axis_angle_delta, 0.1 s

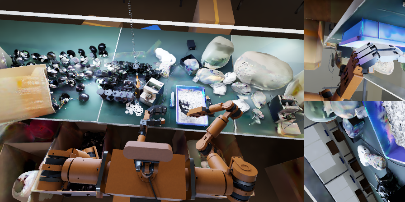R 626 -361 159, 96 -16 21, -19 -98 10, 114, tips -130 -30 147, -227 -162 110, -204 -195 105, -175 -220 94. L 426 -81 143, -22 -96 15, 59 -26 -77, 111, tips -132 43 140, -203 167 113, -179 197 109, -150 222 99. Camera -100 -12 1269, 52 2 -86, 8 -100 2

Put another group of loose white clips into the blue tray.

right position: 0.2 -0.8 -0.8; rotation: 0.99 0.11 -0.08 5.3; gripper: 11.4; thumb: 0.1 0.0 0.0; index: 0.0 0.0 0.0; middle: 0.1 0.0 0.1; ring: 0.1 0.0 0.0
left position: -0.1 -0.5 0.2; rotation: 0.01 0.99 -0.17 0.4; gripper: 11.1; thumb: 0.0 0.0 0.0; index: 0.0 0.0 0.0; middle: 0.0 0.0 0.0; ring: 0.0 0.0 0.0
